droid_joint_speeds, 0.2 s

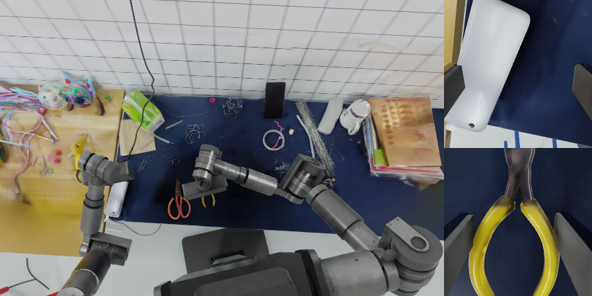R joints 149 -108 -143 -65 40 112 61, 338 30 39, -1 0 -100, 3 -100 0, 42. L joints -114 -90 118 -113 -16 133 -37, 439 336 102, 0 0 -100, -1 -100 0, 61. Camera 121 20 1287, 29 -7 -95, -22 -98 0

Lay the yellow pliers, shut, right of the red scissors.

[0.00, -0.03, -0.05, -0.02, 0.03, 0.00, 0.39, 1.00, 0.00, 0.00, 0.00, 0.00, 0.00, 0.00, 0.00, 0.25]
